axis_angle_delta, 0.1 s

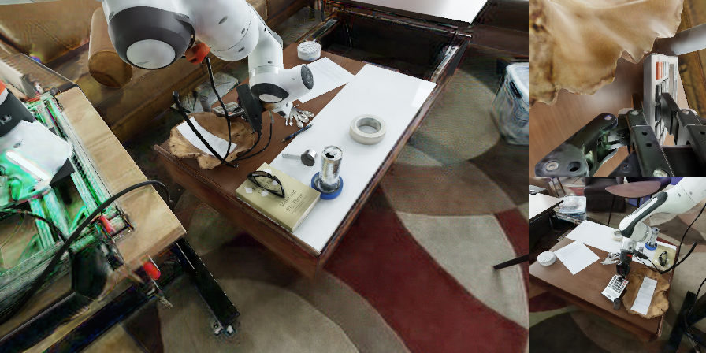R 544 151 52, -31 73 -61, 18 67 71, 23. Camera 153 -586 715, 33 52 -79, 77 -63 -10

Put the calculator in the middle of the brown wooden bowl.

position: 1.0 -0.5 1.0; rotation: -0.20 -0.98 -0.09 3.7; gripper: 0.0
